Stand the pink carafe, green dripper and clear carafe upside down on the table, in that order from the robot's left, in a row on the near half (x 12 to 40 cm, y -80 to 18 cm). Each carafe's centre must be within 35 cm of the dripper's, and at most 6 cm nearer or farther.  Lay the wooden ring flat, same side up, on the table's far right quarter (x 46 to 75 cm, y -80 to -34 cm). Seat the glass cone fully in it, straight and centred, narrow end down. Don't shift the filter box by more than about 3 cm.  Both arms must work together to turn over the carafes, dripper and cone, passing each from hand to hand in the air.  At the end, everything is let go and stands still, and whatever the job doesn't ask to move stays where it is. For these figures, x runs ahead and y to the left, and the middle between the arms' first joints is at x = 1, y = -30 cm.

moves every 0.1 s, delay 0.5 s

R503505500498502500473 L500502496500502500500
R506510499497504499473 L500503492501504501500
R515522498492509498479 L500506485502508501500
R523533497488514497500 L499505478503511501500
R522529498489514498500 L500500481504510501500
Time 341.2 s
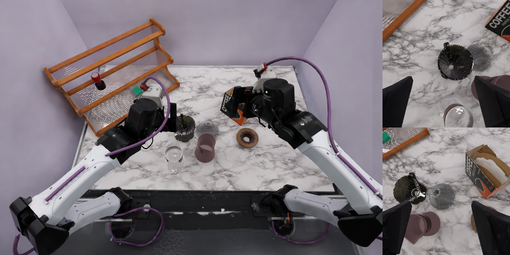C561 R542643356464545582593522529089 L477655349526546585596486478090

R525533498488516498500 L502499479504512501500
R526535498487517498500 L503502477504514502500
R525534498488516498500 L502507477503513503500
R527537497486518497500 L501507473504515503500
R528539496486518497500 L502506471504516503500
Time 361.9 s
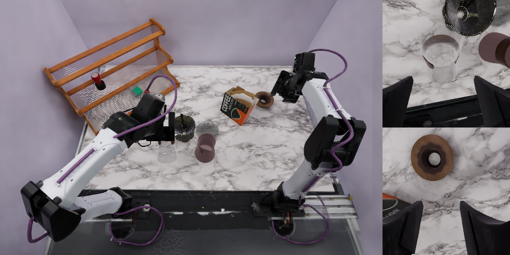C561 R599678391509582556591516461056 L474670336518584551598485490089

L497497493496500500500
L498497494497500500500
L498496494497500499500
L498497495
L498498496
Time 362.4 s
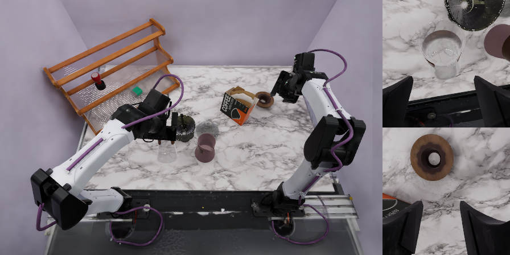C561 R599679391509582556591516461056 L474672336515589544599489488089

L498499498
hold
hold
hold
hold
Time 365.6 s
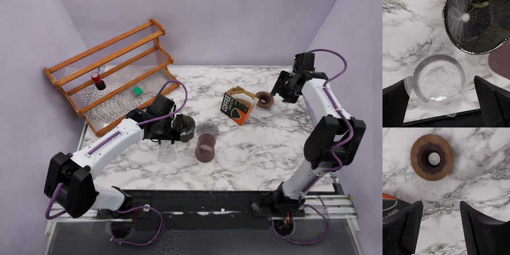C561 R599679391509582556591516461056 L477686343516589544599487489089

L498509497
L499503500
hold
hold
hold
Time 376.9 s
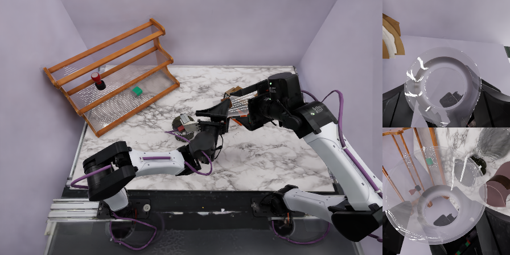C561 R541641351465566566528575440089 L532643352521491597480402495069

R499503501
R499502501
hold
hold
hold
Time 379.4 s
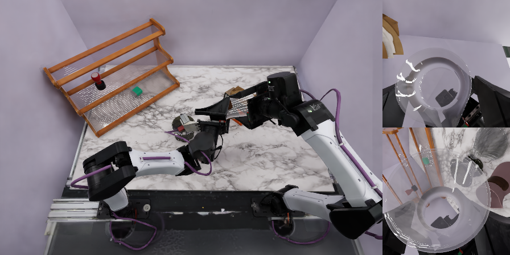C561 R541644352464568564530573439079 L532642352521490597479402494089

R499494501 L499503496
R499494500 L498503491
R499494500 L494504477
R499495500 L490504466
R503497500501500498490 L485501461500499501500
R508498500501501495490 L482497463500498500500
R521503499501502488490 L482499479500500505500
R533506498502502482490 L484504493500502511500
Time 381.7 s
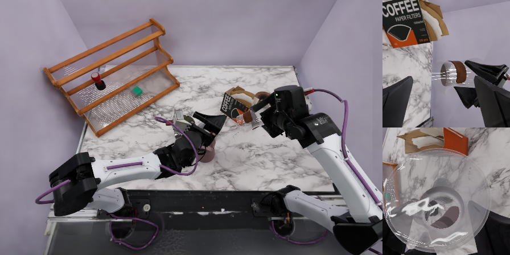C561 R565655350503569572561556444079 L526656343545514588527404501089

R539529498500506475490 L500499513501510516500
R542529500501506473490 L500505513500511518500
R537526499500506477490 L501504512500509516500
R540528497500507475490 L500508515500510518500
R542526498501507473490 L500513513500511520500
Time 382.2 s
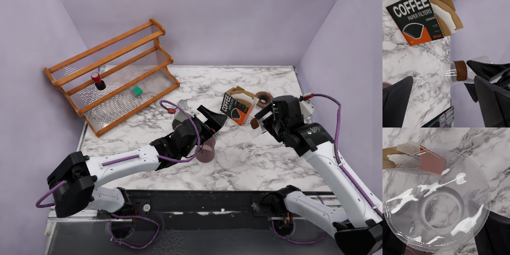C561 R575664349520564574571542444079 L526658346552525582545411499089

R537522498501506477490 L501510513500509517500
R540525496500507475490 L500510515500509518500
R542523498502507474490 L499511514500511520500
R535520497501506478490 L499508514501509516500
R533524495500506480490 L497511515500509518500
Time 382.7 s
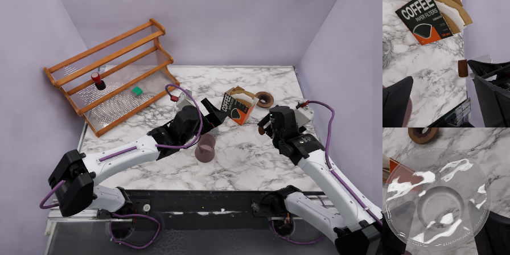C561 R585673349536555575578527443079 L525659349555536575560420494089

R528522498501505483490 L497514515500511520500
R523530498501505486490 L498514518500512523500
R518536496499505489490 L497515520500513525500
R511529497498504493490 L494519517499514526500
R509521498500504495490 L493520515499514527500
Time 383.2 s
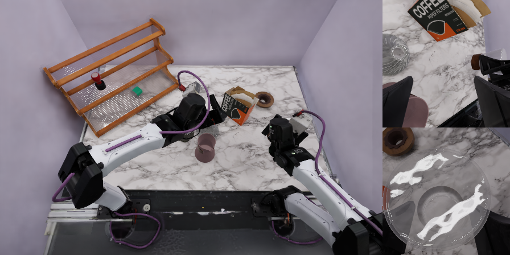C561 R596683348550543575580509441079 L524663353555549568574434487089

R509512497500504496490 L492522514499514527500
R509510495499504496490 L491523513499514528500
R509510492497504496490 L491522512499514527500
R509511491496504496490 L491521512499512525500
R510513490494504496490 L491518510499510521500
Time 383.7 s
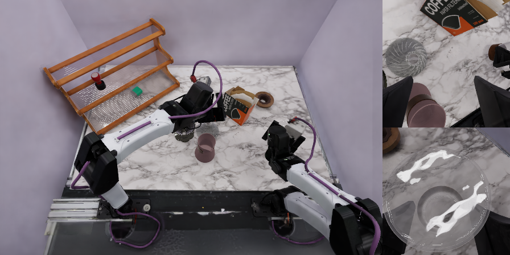C561 R600692349555536575580502441079 L524667358550564559586454476089

R510514489494504496490 L490515509500508518500
R508513490494503497490 L491513509501506516500
R506510492495502497490 L492511510501506515500
R504505496497501498490 L495510510502505514500
R502504497 L496510509502504513500
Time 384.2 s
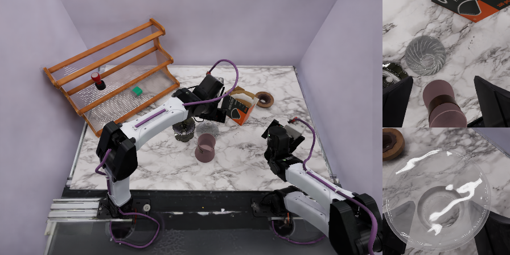C561 R600691351555532577580505440079 L524674361539578548590479462089

R501504497 L495510508502503512500
R500504498 L495507508502502509500
R500504498 L498504507502501506500
R500504498 L499502507502500504500
R500504498 L500501507502499503500
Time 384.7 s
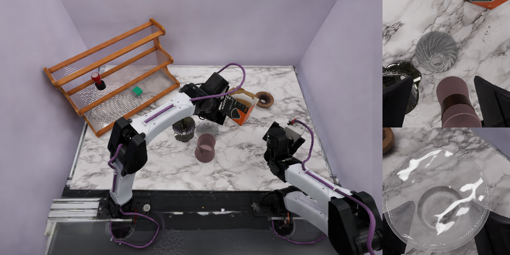C561 R602693349558533574579500438079 L522678362531585543588492454089

R500504498 L501501508503499502500
R500504498 L501502508503499502500
R500503498 L501502507
R500503498 L502501505
R500503498 L502499503
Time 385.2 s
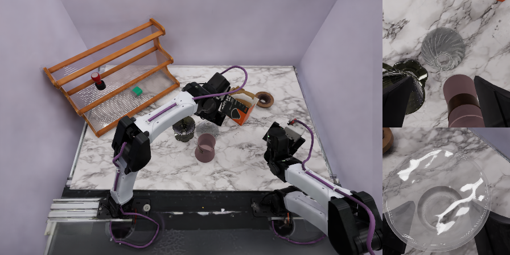C561 R602694349559533574578500438079 L521680362526587542587497451089

R500503498 L502497502
R500503498 L502497502
R500503498 L502498502
R499503498 L501499501
R499503499
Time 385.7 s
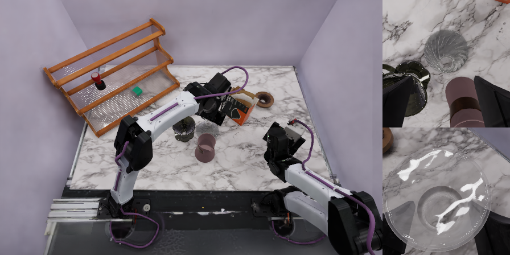C561 R602694349559533574578500438079 L520681364524587543588500452089

R499503499
R499503499
R499503499
R499503499
R499503499499500500514 L500507500499500500471
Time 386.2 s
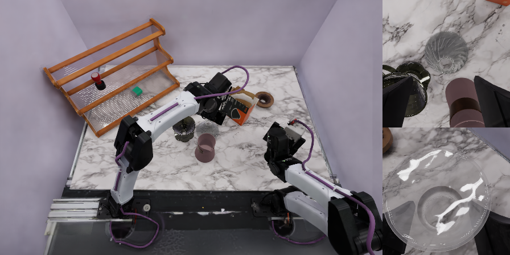C561 R602693348559533574578500438079 L521680364524586544588501452089

R499503499499500500512 L501513500499500500471
R499503499499500500511 L502528502499500500478
R499496503 L503543502
R496487507507500502500 L502544502
R495484506507500503500 L504538503
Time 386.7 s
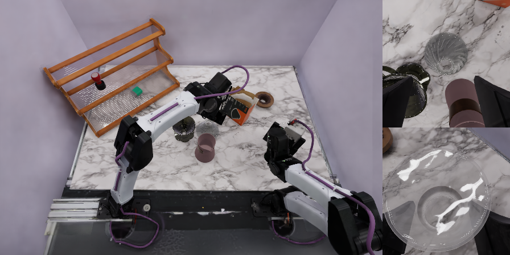C561 R602694348559533574578500438079 L521680365524586545588500452085

R491482501507500502500 L504524503
R488481497507500502500 L503514502
R482478489507501502500 L501509500
R482475482506503502500 L500509498
R488477486506505502500 L498510497
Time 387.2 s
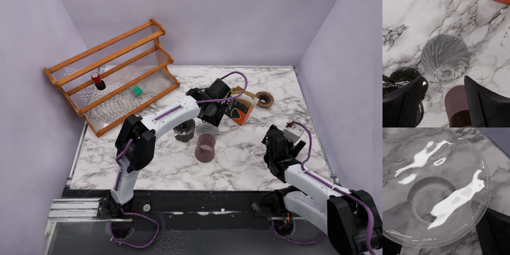C561 R603698345559537571578493438089 L522689365524586544588500452060

R494470488506507502500 L498510496497501502500
R499470489505508501500 L497509496497500502500
R497467490505507500500 L498507496
R495467492506506501500 L498505497
R498471493506506500500 L498502497
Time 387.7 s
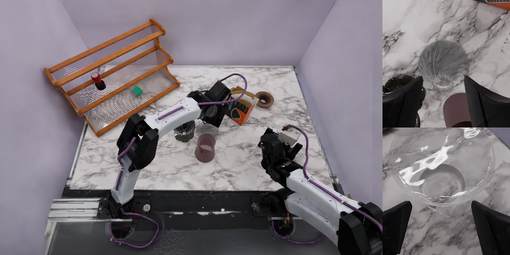C561 R596695341554537575582495443089 L523691367526585546588500452060

R502474495506506500500 L498501498
R503476498506505500500 L499501498
R503475501506505500500 L499501498
R501473503507504501500
R500471505508503501500
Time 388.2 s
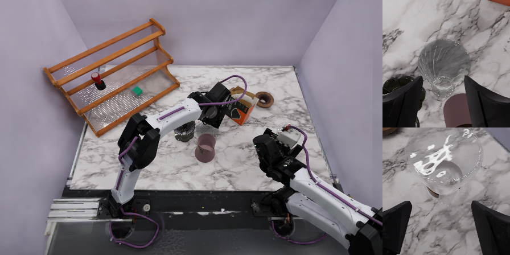C561 R593689337555538574581496442089 L523693366525586545587500452060

R500473505507503501500
R501476505507503501500
R500478505508503501500
R500481505508503501500
R500481505508503501500
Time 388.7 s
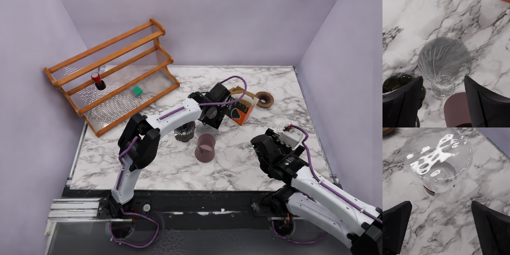C561 R593686335557538572580494440089 L522694366524587544587501451060

R500481506508503501500
R500481506508503501500
R500483506507502501500
R499488504506502501500
R500493502503501501500
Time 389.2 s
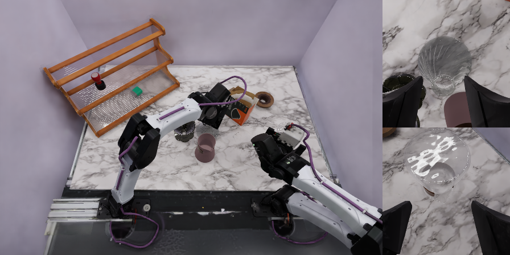C561 R593684335558539572580494440089 L522694365524587544587501451060

R499497502
hold
hold
hold
hold
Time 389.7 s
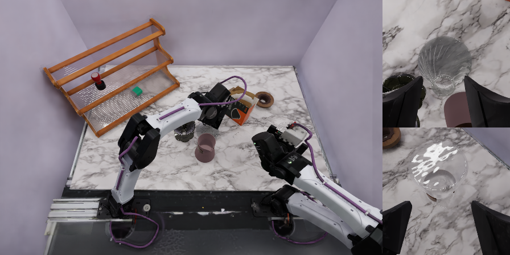C561 R593680336559534573578498438089 L522694365524587544587501451060

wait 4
R499500500499500503460 L501499501500500499460
R498498500498500505460 L501499501500500499460
R497493499497501511469 L500499501500500499460
R497491498495501516500 L501499501500500499463
R496490495492501520500 L501499501500500500463
R495493493490500523500 L501499501501500500463
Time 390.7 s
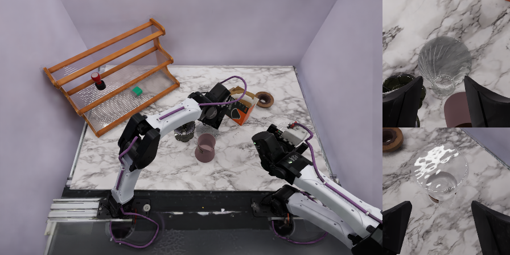C561 R593679336559534573578499438084 L522694365524587544587501451055

R492494491489499525500 L501493501
R491496490488499526500 L500488500
R488496489487498526500 L500474500501499498490
R486496489487498527500 L500462500501498496490
R483496489487497528500 L500456499502495490490
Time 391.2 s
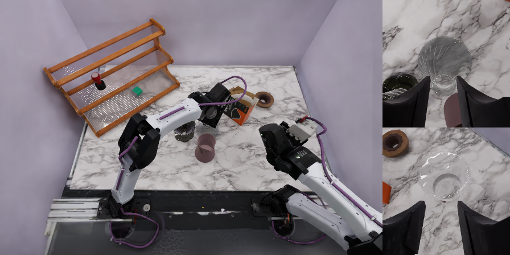C561 R593673338556543571575511435049 L522694365524587544587500451038

R481497489487497528500 L499454498503492485490
R479497488488497529500 L497454496504489479490
R477495488488497529500 L496449497506487475490
R476494488489498530500 L498447500508485471490
R475493488489498530500 L502446503510484469490
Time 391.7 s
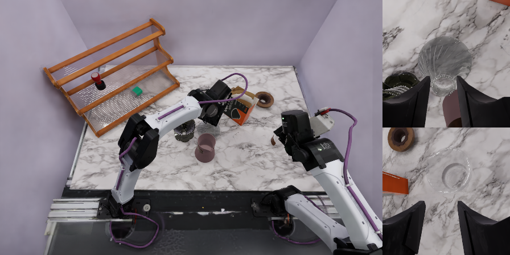C561 R593665337543562566566529430049 L523690366525587543588499452038

R473493487490498531500 L504449504509485468490
R472493487490498531500 L505450503508485467490
R470492486491498531500 L506449503508486466490
R469491486491498532500 L506448503507487465490
R468491486491498532500 L506446501507488465490
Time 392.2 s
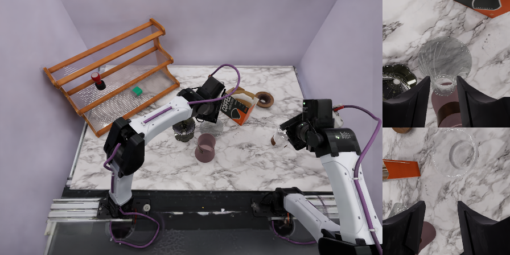C561 R590661336523578558553540425049 L522680363535580548591482463038

R468491486491499532500 L507444501507489464490
R467490487491499532500 L506445498506490463490
R467489487492499533500 L506445496506491463490
R467488487492500533500 L506446493505492462490
R467487487492500533500 L507446491505492462490
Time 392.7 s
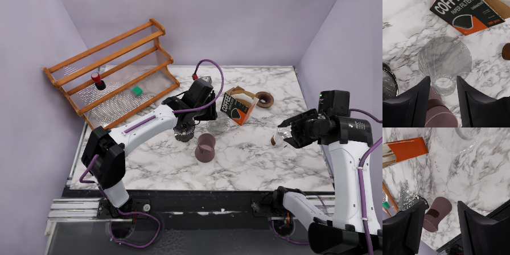C561 R585657334499587550537547420049 L523671361548566558587456478038

R466487487492500534500 L507449487505494461490
R466487487492500534500 L509451482505495461490
R467487487491501535500 L509454479504496461490
R467489486490501535500 L510456475504498460490
R467490486489501536500 L509456475504498460490
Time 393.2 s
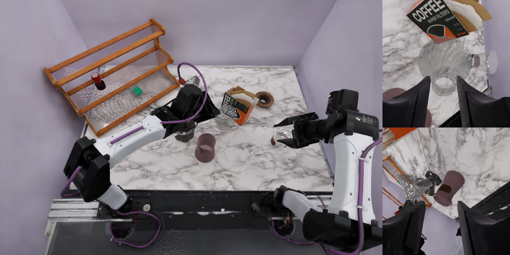C561 R578655332473586543519548415049 L524662358560548564570429488038

R468489486488501537500 L506457476504498459490
R470487487489501536500 L505454477504499459490
R473486488489501534500 L502451480505499461490
R477486490491501530500 L499451484506498465490
R480487491491502527500 L498453488505498469490
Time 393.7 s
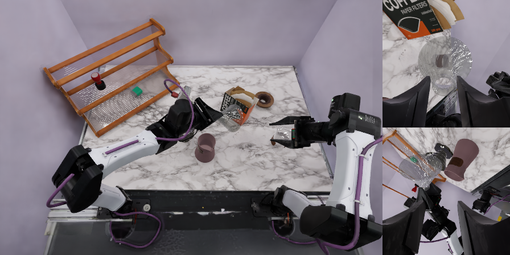C561 R571650330449576540502547412049 L527659351569529567543410495038

R483488492492502524500 L496460490505498474490
R484489492492502523500 L496467491503499477490
R485488492493501521500 L495474491503499480490
R486489491493501519500 L495479492502499483490
R487489491494501518500 L495479492502499484490
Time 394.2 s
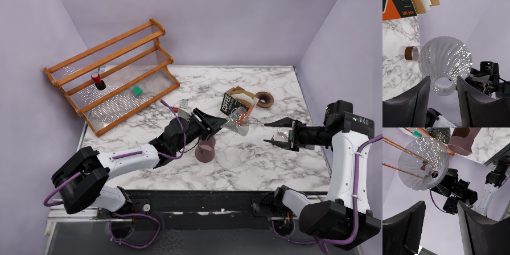C561 R564648328430562535489539409049 L531655343575506566511401497038

R487490491493501519500 L495479492502499485490
R488491491494501517500 L494481494503499487490
R490492492494501515500 L493484495503499490490
R492492493495500512500 L493487497503499492490
R492493493496500511500 L493488498503498493490
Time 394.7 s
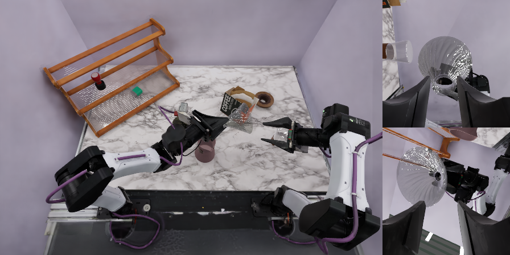C561 R562646327423554535482534408049 L532649340575493566492400498038

R492494493496500511500 L493489498503498494490
R493494493496500511500 L493490498503498495490
R493494493496500510500 L494491498503499495490
R495494495497500507500 L495490498502499496490
R497496497499500505500 L497490498502500496490
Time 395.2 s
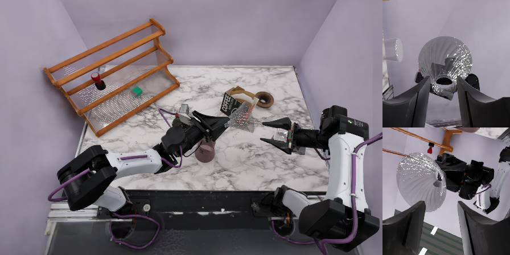C561 R561645327420550535479531407049 L532646339575487565485401498038

R498498499 L498493498
L499495498
L499498499
hold
hold
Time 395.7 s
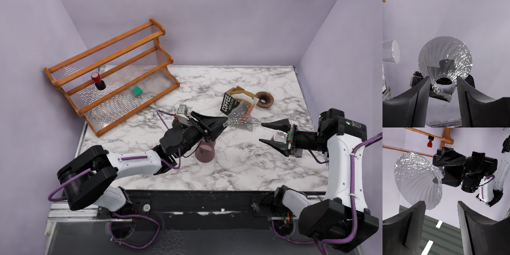C561 R559644325417544533477526406049 L531645339573484566482402496038

R495501502
R490502504
R483502506
R482502509501500499500
R485502513
R489502517500503499500
